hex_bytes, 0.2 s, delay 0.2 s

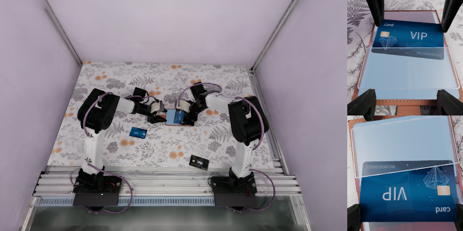R 90 825 461, -46 89 7, 16 0 99, 84. L -14 835 471, 89 46 -2, -2 0 -100, 58. Camera 850, 4 87 49, 100 -4 0

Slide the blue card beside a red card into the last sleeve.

7FB7FD7FD7FA8068022497FF8007F880080080060F
